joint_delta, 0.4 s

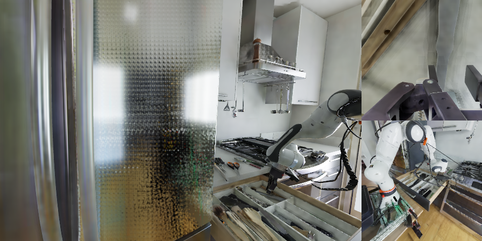R joints -32 35 15 -117 17 158 -79, 599 -149 -104, 18 19 -96, -68 73 2, 36. Camera -46 730 429, 93 -35 -9, -35 -94 3

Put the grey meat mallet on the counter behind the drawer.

R486509516503512516481499
